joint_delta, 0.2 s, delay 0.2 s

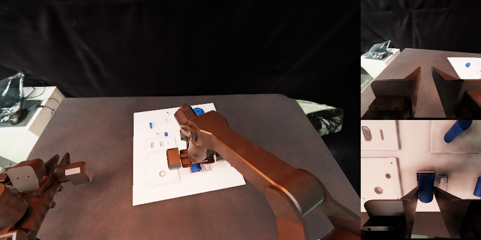R joints 26 116 88 -60 1 17, 354 -82 43, 5 1 -100, 15 -99 0, 29. L joints 10 63 19 26 -1 0, 340 313 138, 93 18 -31, 19 -98 0, 23. Camera 164 -24 556, 59 -2 -81, -2 -100 1

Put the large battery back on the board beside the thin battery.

R500487533457500500494 L500500500500500500499
